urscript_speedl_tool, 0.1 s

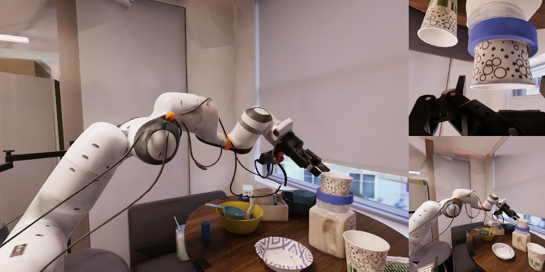R 380 164 657, 52 60 -60, 71 8 70, 87. Camera 392, 0 6 100, 100 1 0

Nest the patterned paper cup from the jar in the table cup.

speedl(in_tool([-0.001, 0.003, 0.078, 0.00, 0.00, 0.00]), a=5)
rq_move(0)
